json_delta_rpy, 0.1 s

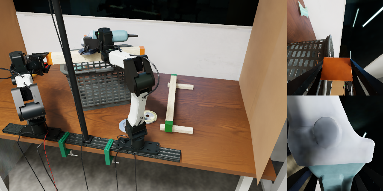R 373 21 404, 90 44 2, -2 0 100, 62. L 265 285 305, 95 -30 0, 0 1 100, 54. Camera -777 -413 853, 81 14 -56, 18 -98 1

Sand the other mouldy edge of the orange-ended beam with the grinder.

{"right": {"position": {"x": -6.0, "y": 14.5, "z": -0.2}, "rotation": {"roll": -0.2, "pitch": -0.2, "yaw": 0.1}, "grip": 0.21}, "left": {"grip": 0.15}}
